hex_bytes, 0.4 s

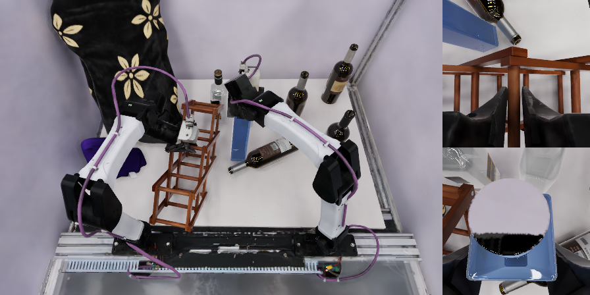R 55 747 574, -2 67 75, 100 6 -3, 60. L -107 744 423, 81 59 -7, -21 16 -96, 12. Camera 968, -2 87 49, 100 3 0

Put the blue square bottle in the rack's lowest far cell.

7FF7FF7FC8118027FEC89800800800800800800FFF
